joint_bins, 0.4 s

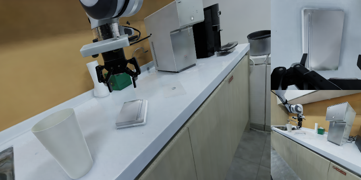R joints 24 20 -7 -105 3 127 64, 612 193 105, 2 2 -100, 77 64 3, 83. Camera 205 457 254, 75 -58 -32, -66 -70 -27

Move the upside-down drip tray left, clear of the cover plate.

127 128 128 128 129 128 127 255
